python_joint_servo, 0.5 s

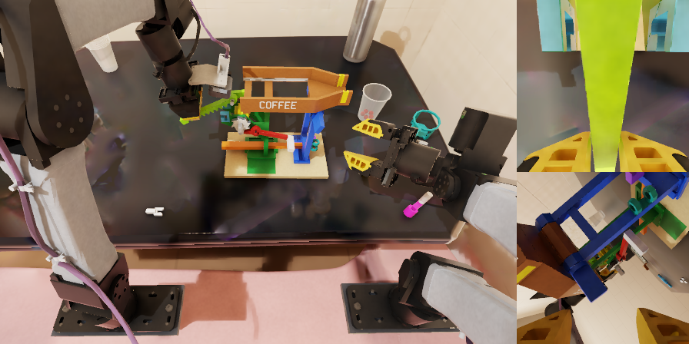R joints -17 55 17 5 -65 97, 255 -172 158, 61 75 -24, -58 23 -78, 39. L joints -12 112 98 -74 12 78, 364 139 132, -1 -20 -98, -100 1 1, 14. Camera -81 11 547, 57 -1 -82, -1 -100 0
right.servo_j([-0.304, 0.957, 0.296, 0.091, -1.127, 1.689])
right.gripper.move(0.039)
left.servo_j([-0.208, 1.959, 1.712, -1.291, 0.201, 1.364])
left.gripper.move(0.014)

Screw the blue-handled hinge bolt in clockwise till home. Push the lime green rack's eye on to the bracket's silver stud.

right.gripper.move(0.040)
left.servo_j([-0.085, 1.946, 1.417, -0.939, 0.785, 1.487])
left.gripper.move(0.000)
